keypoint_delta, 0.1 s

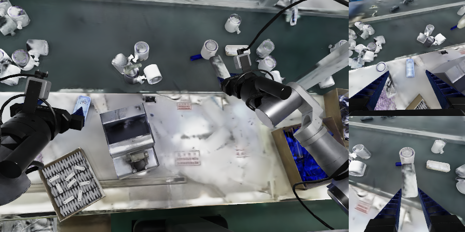R 297 761 391, -27 70 66, 92 0 38, 45. L -210 671 224, 11 72 69, 99 0 -16, 103. Camera 824, 14 95 29, 99 -15 0

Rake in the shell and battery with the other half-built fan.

R492500517548500520465500485 L500500500504500499495500501
